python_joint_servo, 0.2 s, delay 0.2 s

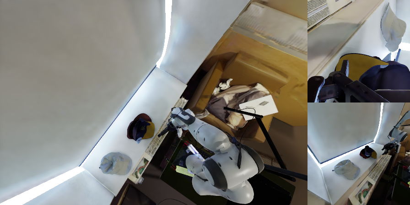R joints -40 17 2 -145 66 110 -71, 395 -43 99, 32 84 -43, 16 40 90, 88. Camera 465 -61 1112, 13 -20 -97, -84 -54 0
arm.servo_j([-0.698, 0.296, 0.040, -2.528, 1.151, 1.918, -1.241])
arm.gripper.move(0.088)

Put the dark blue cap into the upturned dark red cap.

arm.servo_j([-0.687, 0.281, 0.023, -2.535, 1.134, 1.899, -1.239])
